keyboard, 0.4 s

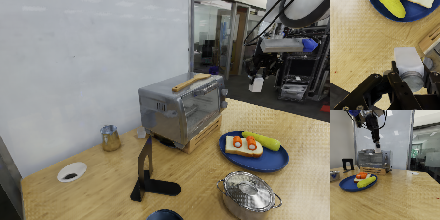R 366 168 635, 2 98 21, -100 0 9, 35. Camera 422, -1 41 91, 100 3 0

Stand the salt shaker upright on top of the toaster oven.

> a96 r54 w14 x35
